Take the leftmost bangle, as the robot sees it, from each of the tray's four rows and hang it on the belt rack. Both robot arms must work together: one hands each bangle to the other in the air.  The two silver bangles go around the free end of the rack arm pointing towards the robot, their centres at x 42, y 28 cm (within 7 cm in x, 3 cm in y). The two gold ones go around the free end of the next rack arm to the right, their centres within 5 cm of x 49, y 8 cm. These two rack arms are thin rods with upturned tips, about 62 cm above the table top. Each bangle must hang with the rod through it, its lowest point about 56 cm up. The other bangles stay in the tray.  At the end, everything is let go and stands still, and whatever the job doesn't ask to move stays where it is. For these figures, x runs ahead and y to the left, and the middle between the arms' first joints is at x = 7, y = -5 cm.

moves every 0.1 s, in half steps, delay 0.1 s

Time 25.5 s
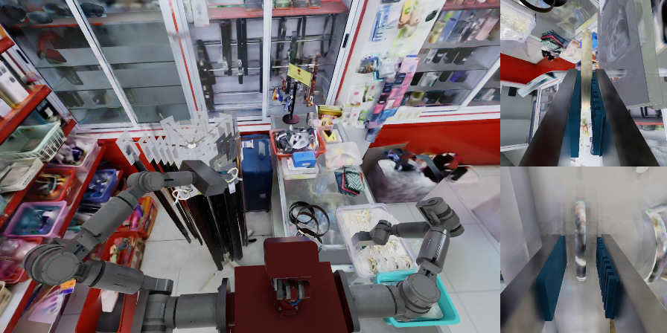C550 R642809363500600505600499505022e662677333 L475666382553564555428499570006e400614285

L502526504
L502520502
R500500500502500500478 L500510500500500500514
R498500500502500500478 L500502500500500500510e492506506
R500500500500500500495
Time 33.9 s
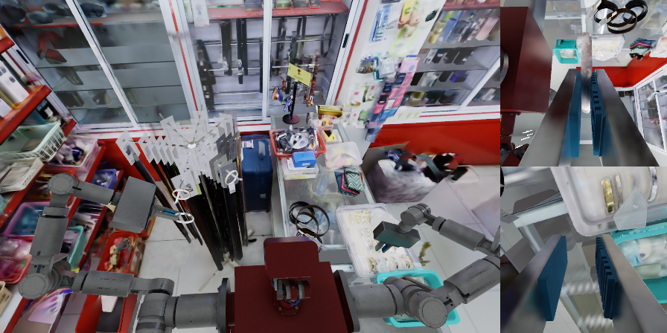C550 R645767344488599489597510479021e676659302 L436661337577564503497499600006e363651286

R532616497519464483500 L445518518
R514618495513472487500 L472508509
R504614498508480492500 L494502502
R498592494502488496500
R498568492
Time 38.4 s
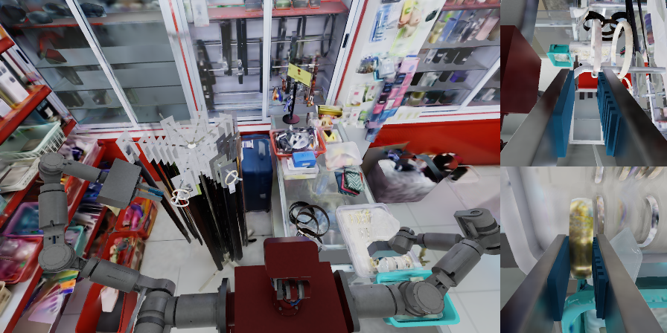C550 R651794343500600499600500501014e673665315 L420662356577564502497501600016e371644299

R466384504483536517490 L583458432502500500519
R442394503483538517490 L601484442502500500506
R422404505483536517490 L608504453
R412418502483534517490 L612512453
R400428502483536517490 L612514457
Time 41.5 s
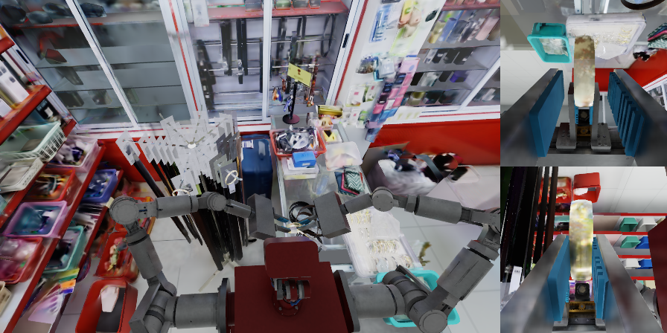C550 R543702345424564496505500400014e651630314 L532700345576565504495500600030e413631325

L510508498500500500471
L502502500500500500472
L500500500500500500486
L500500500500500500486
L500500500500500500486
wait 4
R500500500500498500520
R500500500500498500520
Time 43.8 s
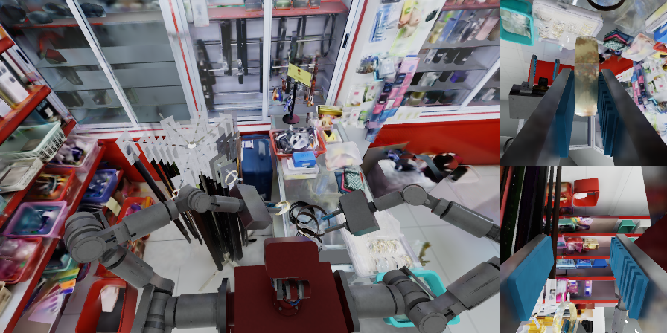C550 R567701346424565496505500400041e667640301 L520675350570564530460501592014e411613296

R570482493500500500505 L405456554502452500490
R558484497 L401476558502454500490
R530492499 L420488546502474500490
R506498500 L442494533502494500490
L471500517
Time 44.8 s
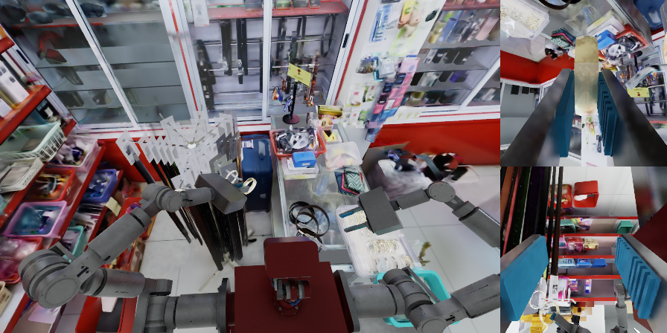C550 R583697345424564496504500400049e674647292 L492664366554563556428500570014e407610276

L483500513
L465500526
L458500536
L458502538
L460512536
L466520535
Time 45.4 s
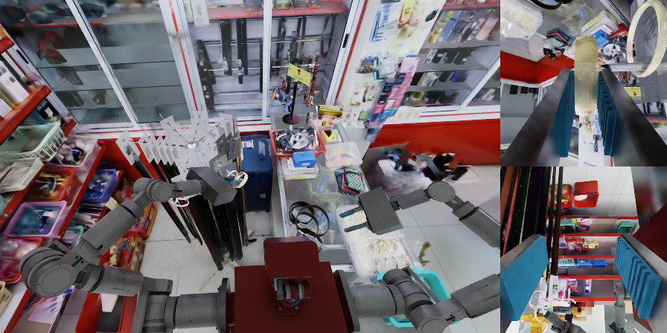C550 R583697345424564496504500400049e674647292 L483664373554563556428499570014e402612280

L483526521
L496532508
L502526504
L502518502
L500510502
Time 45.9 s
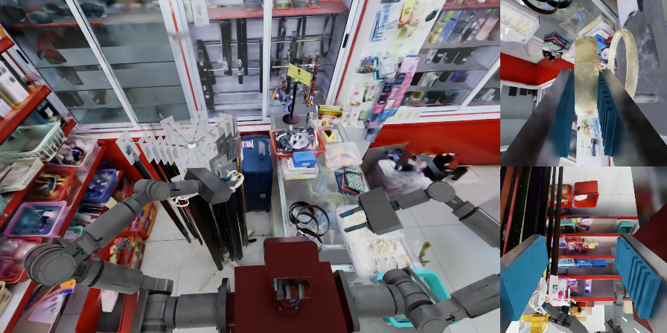C550 R583697345424564496504500400049e674647292 L480671377554564555428500570014e398614285

hold
hold
hold
L500500500500500500514
L500500500500500500508
hold
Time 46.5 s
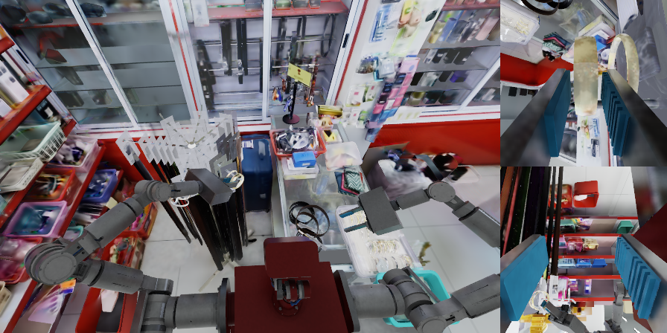C550 R583697345424564496504500400049e674647292 L480672377554564555428500570022e398615285

hold
hold
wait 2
L490490490
L483478481
L475464469
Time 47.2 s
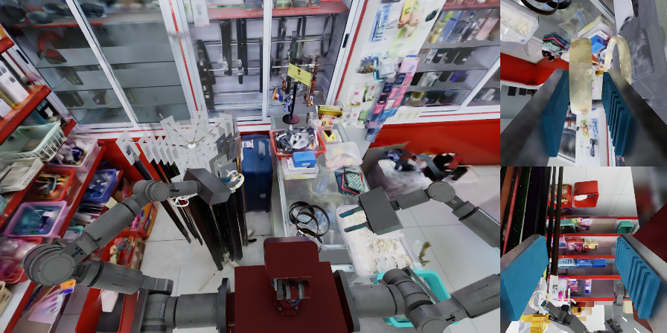C550 R583697345424564496504500400049e674647292 L478671377554564555428500570023e397615283

L474456455
L493454438500500500504
L511456424
L518456421500500500509
L518458421502500500508
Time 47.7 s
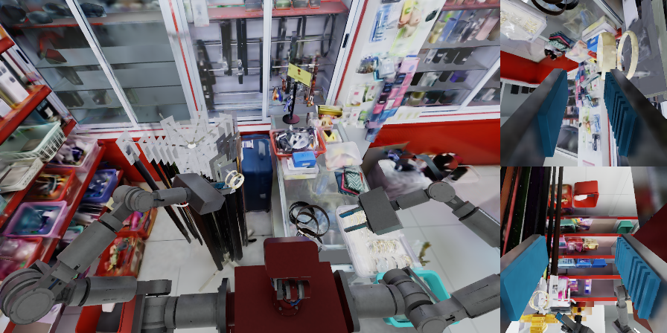C550 R583697345424564496504500400049e674647292 L476659361554564555428501569029e395615269

L517466433502500502508e498508454
L515470443500500502506e497508468
L507484468
L502496492
hold
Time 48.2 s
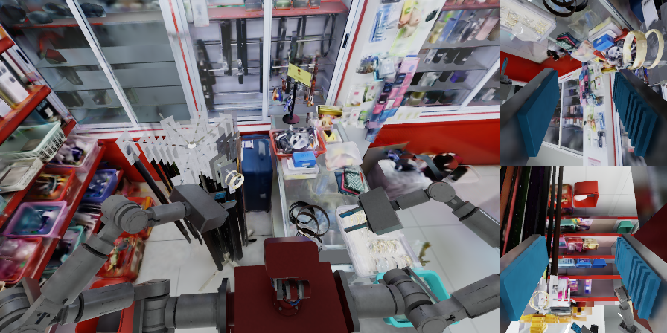C550 R583697345424564496504500400049e674647292 L480652347553564555428499570039e396616258

hold
hold
hold
hold
hold
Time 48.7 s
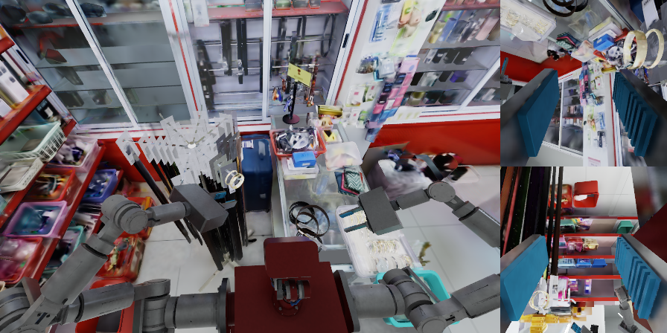C550 R583697345424564496504500400049e674647292 L480652346553564555428499570039e396616258

hold
hold
hold
hold
hold
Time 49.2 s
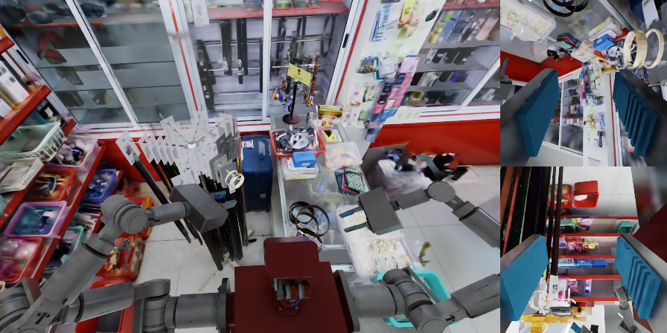C550 R583697345424564496504500400049e674647292 L480652346553564555428499570039e396616258

hold
hold
hold
hold
hold
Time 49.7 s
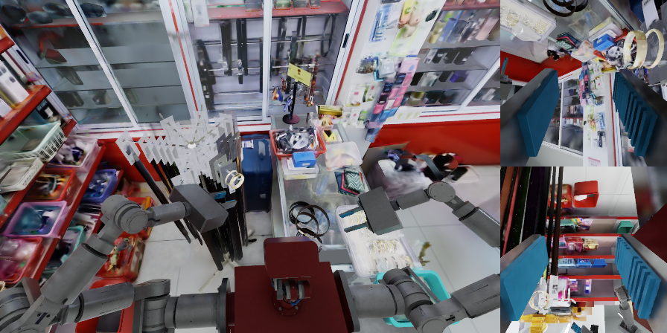C550 R583697345424564496504500400049e674647292 L480652346553564555428499570039e396616258

done
